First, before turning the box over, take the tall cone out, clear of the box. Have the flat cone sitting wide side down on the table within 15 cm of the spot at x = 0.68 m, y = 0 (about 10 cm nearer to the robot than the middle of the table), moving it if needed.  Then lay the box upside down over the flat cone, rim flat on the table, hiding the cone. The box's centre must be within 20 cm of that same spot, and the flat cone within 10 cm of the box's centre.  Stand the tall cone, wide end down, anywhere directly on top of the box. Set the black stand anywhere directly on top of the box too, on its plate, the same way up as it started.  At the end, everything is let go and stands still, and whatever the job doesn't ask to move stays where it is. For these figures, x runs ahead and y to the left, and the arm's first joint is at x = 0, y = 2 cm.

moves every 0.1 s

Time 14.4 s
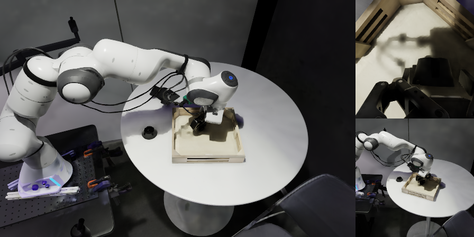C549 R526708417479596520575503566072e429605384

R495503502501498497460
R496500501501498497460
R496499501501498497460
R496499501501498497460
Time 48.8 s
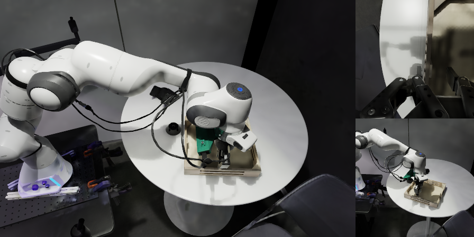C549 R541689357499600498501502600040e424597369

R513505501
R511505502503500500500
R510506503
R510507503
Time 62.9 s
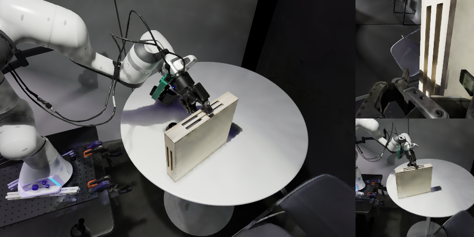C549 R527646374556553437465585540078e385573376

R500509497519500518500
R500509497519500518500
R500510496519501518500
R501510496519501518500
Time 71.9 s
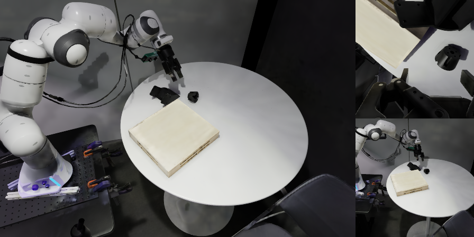C549 R504682468544571445536542584080e405598414

R531518521513510495500
R524510515510507496500
R521508511508506496500
R517506508508505496500
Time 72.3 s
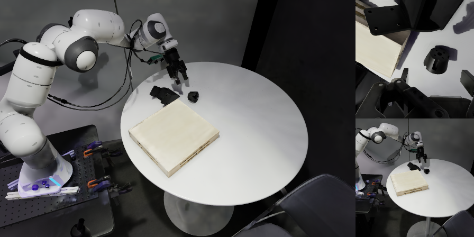C549 R509689471541575448545533583080e409604417

R516506507508504497500
R515505506507503497500
R514502504506503497500
R513501503505502497500
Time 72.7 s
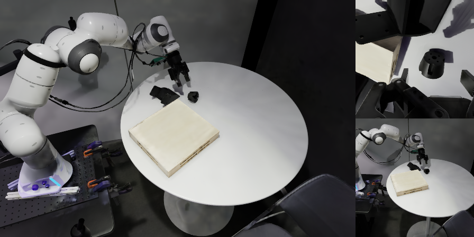C549 R511693472540577450550528582080e411607417

R512500502504501498500
R512500502504501498500
R512500501503500498500
R511498501503500498500
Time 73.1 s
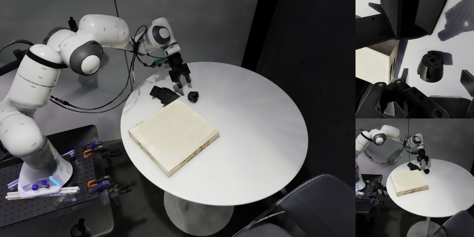C549 R512696472539578450552526581080e412608417

R510495502502499498500
R509493502502499498500
R508491503502499498500
R508491503502498498500
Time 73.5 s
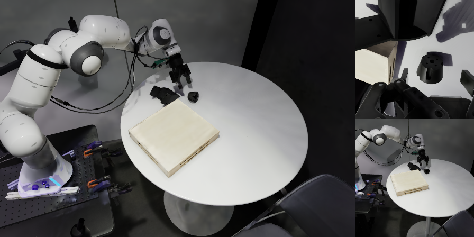C549 R512696472539578451552525581080e412609418

R508491503502498498500
R506492501
R504493499
R501495499
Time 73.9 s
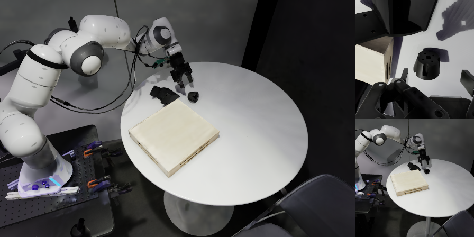C549 R514695473541578452552523582080e412609417

R499496499
R498496498
R498497498
R498498498
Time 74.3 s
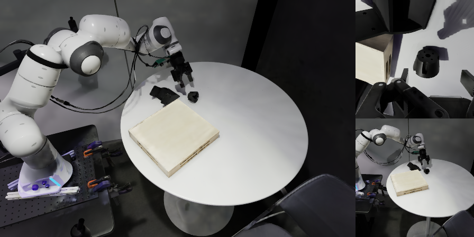C549 R515694473541578453552523582080e412608417

R498500498
R498501498
R498501498
R498500498
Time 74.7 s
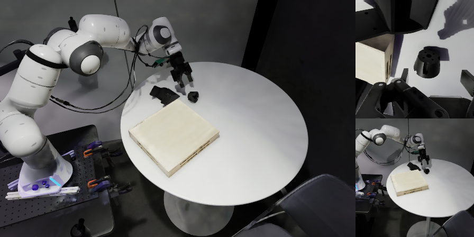C549 R514694473541578452551523583080e412608417

R499500499
hold
hold
hold
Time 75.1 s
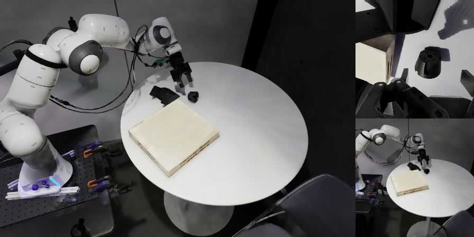C549 R514694472541578452551524583080e412607417

hold
R505506495500502500500
R509513490
R514523484500503500500
R517532481501503500500
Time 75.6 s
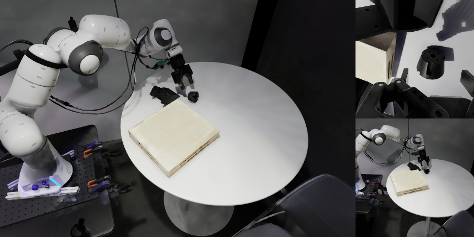C549 R516696469541577451552524582080e413608416

R518536482
R518537484
R515531489
R513526492
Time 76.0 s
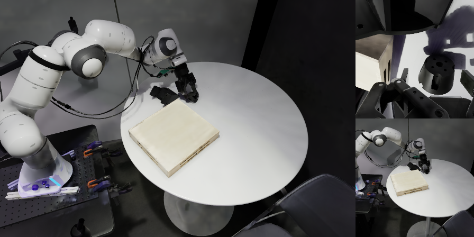C549 R520705463539578451552525582080e415610415

R509517498501502499460
R506511501501502499460
R505507503501502498460
R504506504501502498460
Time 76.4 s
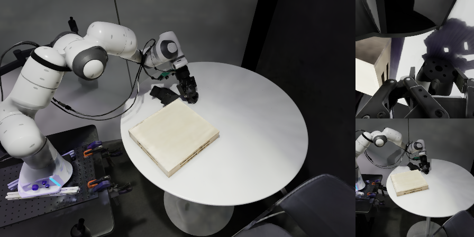C549 R521707462539578451552525582059e416611415

R504506504501502498460
R504506504500501499460
R504506504500501499460
R503506504500501499460
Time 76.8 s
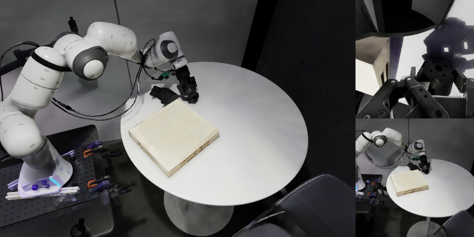C549 R521707462540578451553524581058e416611415

R503506504
R502506504
R501506503
R500506503
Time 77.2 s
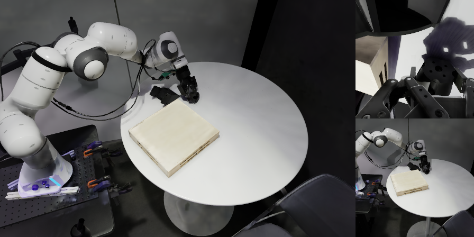C549 R522707462540577451554523581058e417611416

R500495502
R499484502
R498473501
R498461500
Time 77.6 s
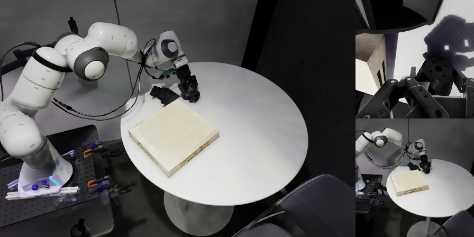C549 R523705464541577452554522581058e417612416

R497457498
R495455496
R492465495499500503490
R491474494499500504490
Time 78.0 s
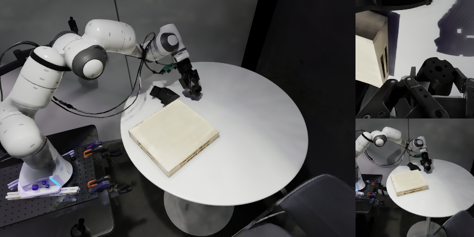C549 R524697465542577452555521581058e416610415

R490482493499500504490
R490487493498500504490
R490487493498500504490
R491487494499500504490
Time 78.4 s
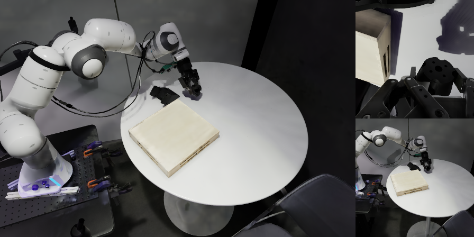C549 R523696464541577451555522581058e415609415

R492488495499499503490
R494490496
R495494497
R496499497
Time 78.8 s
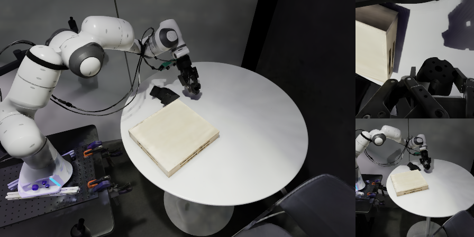C549 R522693463540578451554523581058e415608414

R497503498
R499504499
R500503500
hold
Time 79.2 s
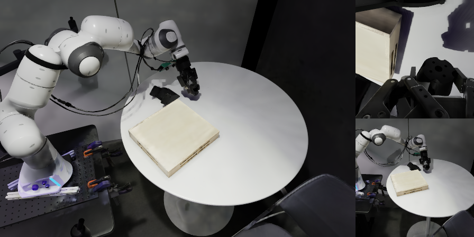C549 R521694462539578451553525581058e414607414

R502499502
R502499502
R503499502
R503499501
R503500501
R502500501
R502500501
R502500501
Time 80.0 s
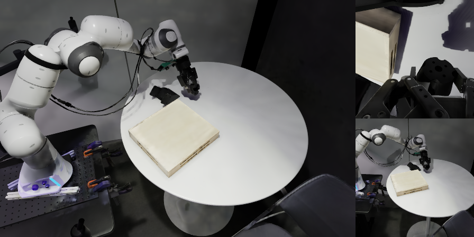C549 R521693463539578451553524581058e414607414

R502501500
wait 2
R497496493500500505490
R492491487500500510490
R483486477501500518490
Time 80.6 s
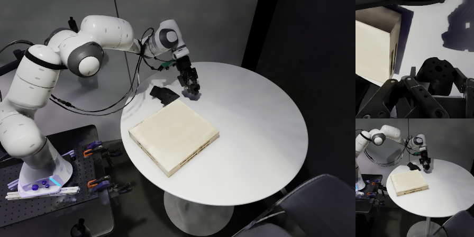C549 R521693462537579452553525581058e414606413

R475481468501500524490
R468480463501499528490
R463482462502498530490
R460486462503497530490
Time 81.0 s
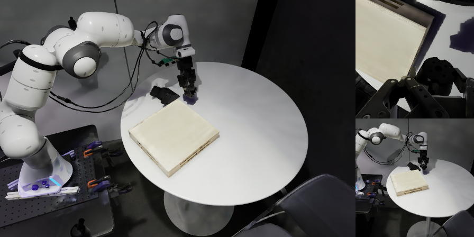C549 R515688451516587453546536581058e415602407

R457490463504497530490
R456492464505497530490
R455493465506496530490
R456493467507496530490
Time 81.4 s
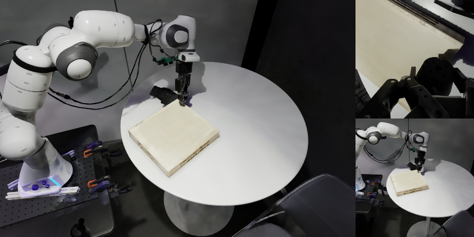C549 R505686440493590457534543584058e416598401

R456492468508496530490
R457492469509496530490
R458492471510497529490
R460493472511497529490
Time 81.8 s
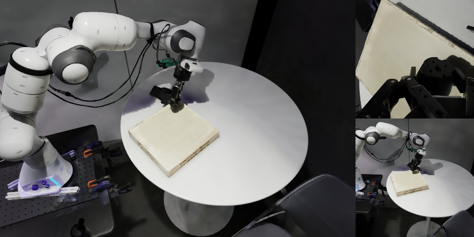C549 R494685430469588464521544588058e417596395

R461493473512497528490
R463493475513497528490
R464494476514498527490
R467494477514498527490
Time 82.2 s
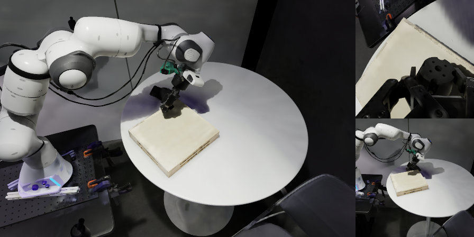C549 R485684422447580473509537592058e420596390

R469496478515499527490
R472498480516499526490
R475500481517500526490
R478502481518500526490
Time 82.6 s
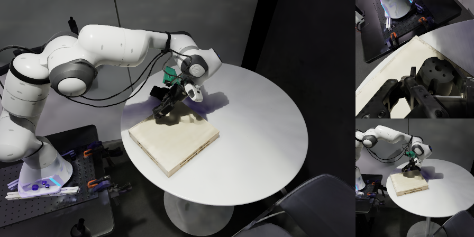C549 R477683414429568483502526597058e423598384

R480502482519501526490
R485505484519502525490
R490508487519502524490
R496511492516502519490
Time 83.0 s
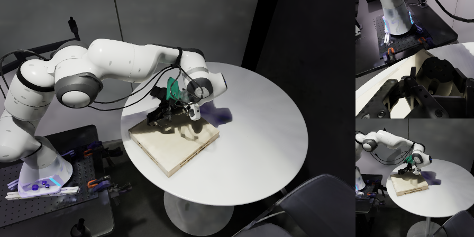C549 R471686407415553494500511599058e428603379

R501513497513501514490
R503511501510500510490
R504507504508500508490
R504502505506500506490
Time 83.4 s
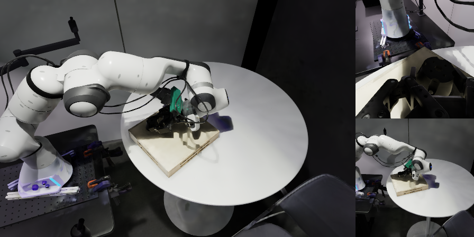C549 R470691406411545499501504600058e433609377

R504501504505500504490
R504501503504500503490
R504502503504500503490
R504504503504500503490
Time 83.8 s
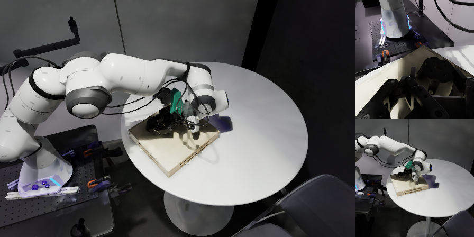C549 R470693406410544499501503600058e433611377

R505503503504500503490
R505502503504500502490
R505502503504500502490
R505502503503500502490
R505501503503500502490
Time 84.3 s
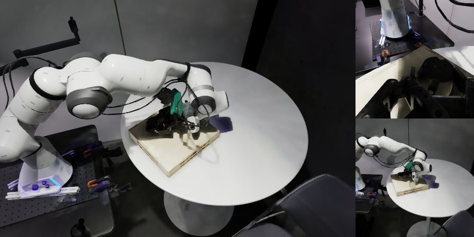C549 R470693406410544499500503600058e434611377

R505501503503500502490
R505501503503501502490
R504501502
R503501502
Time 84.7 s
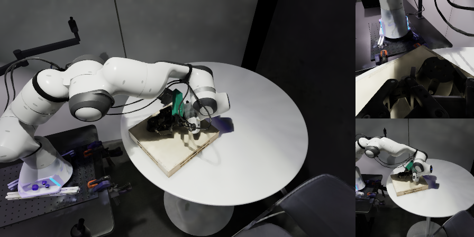C549 R470693406409542501501500600058e435613377

R502501501
hold
hold
hold
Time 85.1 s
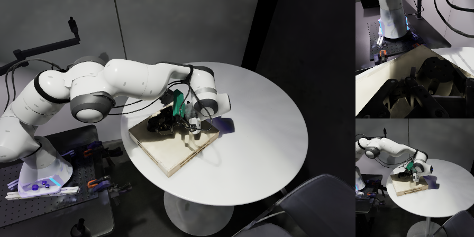C549 R471693406409542501501499600058e435614376

hold
hold
R500501500499500499526
R500501500499500499527
R500501500499500499526
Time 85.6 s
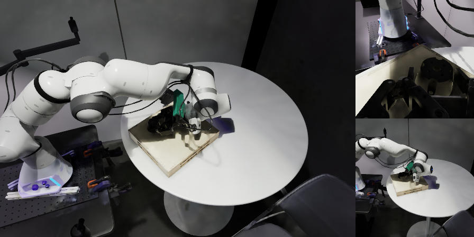C549 R471694407409542502501499600067e436614376

R499500500499499500520
R499499499499499500512
R499498499
R499498499
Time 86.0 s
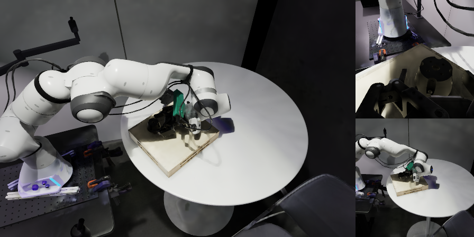C549 R471694407409542501501499600084e436614376

R499498498
R499498498
R499498498
R499498498
R499498498
R499498499
R508488499
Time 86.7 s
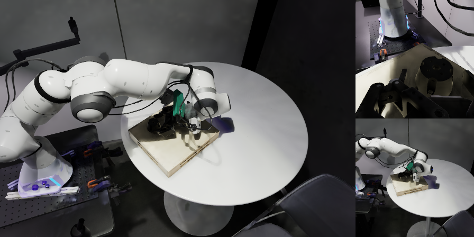C549 R471694407409542501501500600084e436614377

R516478499
R521468507503498495500
R523465516507497489500
R514471529510494484500
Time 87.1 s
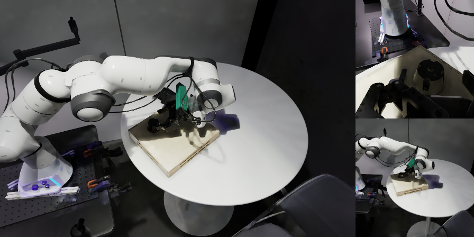C549 R476686409412548500499498600084e434613378

R503475538513492481500
R496482545515490479491
R488487546515489478491
R484491544514488478486
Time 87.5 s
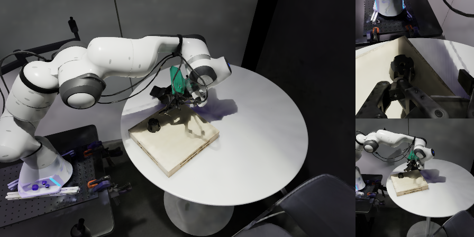C549 R479680423425566500488487598074e427603381

R482494542513487478493
R482496540512487478488
R483498539512486478493
R485499538511485478488
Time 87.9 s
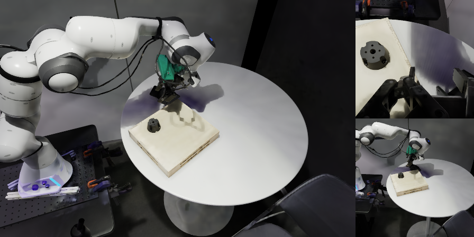C549 R477678436439579500475481595060e417592383

R486500537510485477493
R489501536508484477488
R490502536507483477493
R492503536506483477492
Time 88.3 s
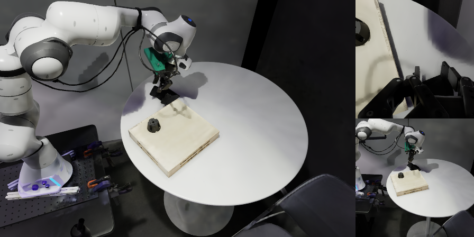C549 R475677450459591500457480588046e407584385

R493504537505483477500
R494504523504487484500
R495506520503487485500
R498507518503488486500
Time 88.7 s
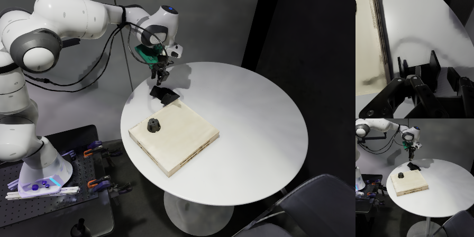C549 R474678462479598500442488580044e399580388

R500508518502488486500
R498509517502489487500
R497509514501490489500
R497509510501492491500
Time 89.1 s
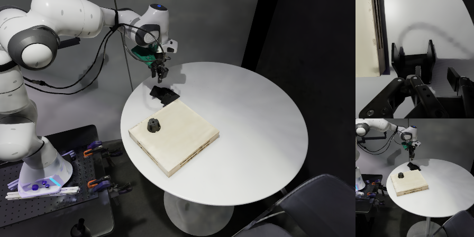C549 R474680468491600499433495574044e397580389

R498508506501493493500
R498506503501495495500
R498506502501496495500
R498507501501496496500
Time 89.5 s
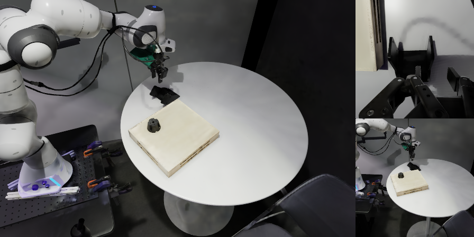C549 R474682470496600499431498572044e396579389

R497508502501496496500
R497508502500496496500
R497506501500497497500
R497504500
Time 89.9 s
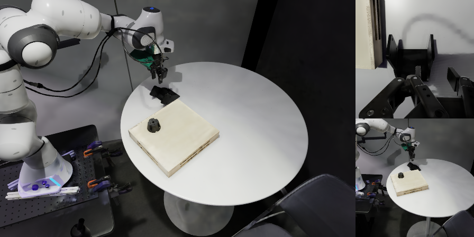C549 R474684471499600499429500570044e396579390

R497502499
R498501499
R498501499
R498501499
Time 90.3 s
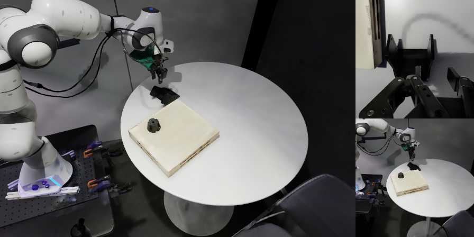C549 R474685471499600499428500570044e395579390

R498500499
R499499498
hold
hold
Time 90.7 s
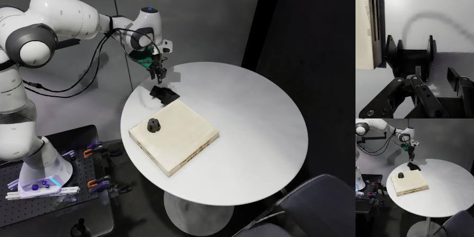C549 R474684471500600499428500570044e395579389

hold
hold
hold
hold
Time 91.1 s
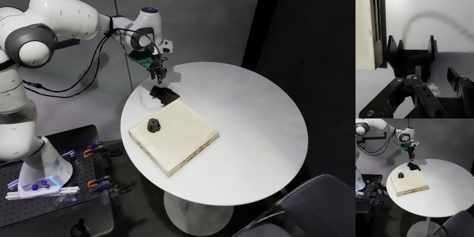C549 R474684471500600499428500570044e395579389

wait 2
R500512501
R499524501
R499536501
R500545501
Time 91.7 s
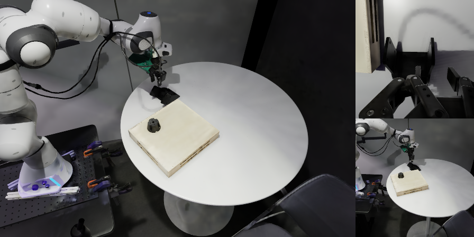C549 R473689470500600500427501569044e395579389

R502544502
R503538503
R504525503500501501460
R504514503500501500460
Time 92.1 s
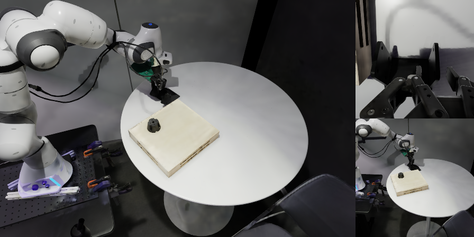C549 R473699470499600500427500568037e399581390

R504506503500502500460
R504503503500502500468
R503503502499502500476
R503503502499502500485
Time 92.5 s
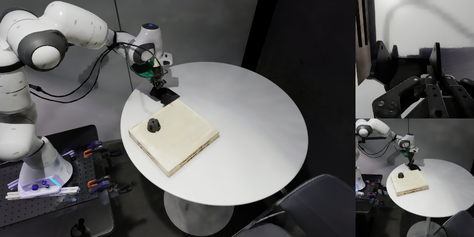C549 R473700470500600500427500568006e400582391

R503503503499502500493
R502503503500501500494
R502503503500501500494
R502503503
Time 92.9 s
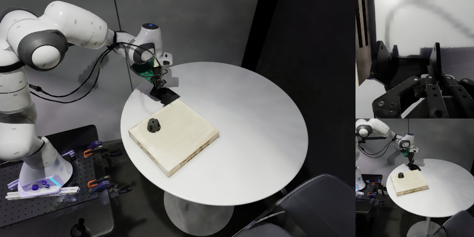C549 R473700470500600500427500569006e400582391

R502503503
R502503502
R501503502
R500490502
